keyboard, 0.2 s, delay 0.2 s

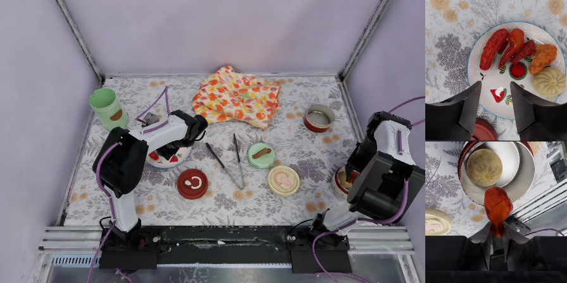R 450 825 350, 11 99 -11, 75 -15 -65, 18. L -199 851 490, -68 65 33, 44 1 90, 47. Camera 937, -1 86 52, 100 2 0

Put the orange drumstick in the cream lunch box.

R> d6 f1 s1 k1 e1 x18
